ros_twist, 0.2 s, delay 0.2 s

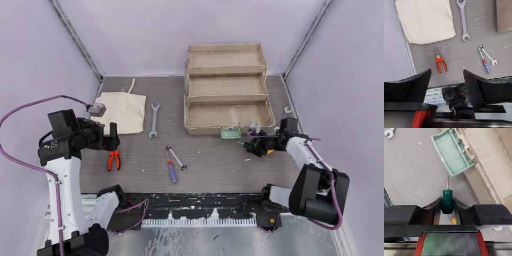R 241 -263 67, 36 68 -64, 89 -45 3, 33. L 210 334 217, 65 -11 -75, -17 -99 0, 90. Camera -112 -5 864, 49 1 -87, 0 -100 -1

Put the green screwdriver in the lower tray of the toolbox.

right_twist: {linear: {x: 0.024, y: 0.142, z: 0.206}, angular: {x: -0.03, y: -0.07, z: 0.02}}
right_gripper: {position: 0.000}
left_twist: {linear: {x: 0.000, y: 0.000, z: 0.000}, angular: {x: 0.00, y: 0.00, z: 0.00}}
left_gripper: {position: 0.090}
